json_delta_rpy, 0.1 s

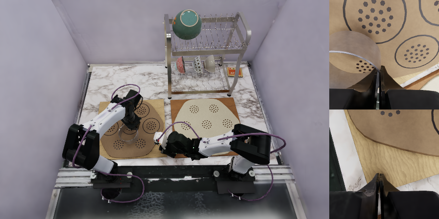R 118 51 31, 19 75 -63, 97 -25 0, 0. L 236 194 82, 16 6 -98, 68 -73 7, 4. Camera -165 40 972, 50 0 -87, -1 -100 0

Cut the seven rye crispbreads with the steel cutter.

{"left": {"position": {"x": -4.1, "y": 6.9, "z": 1.0}, "rotation": {"roll": -0.4, "pitch": 0.0, "yaw": -0.3}, "grip": 0.00}}
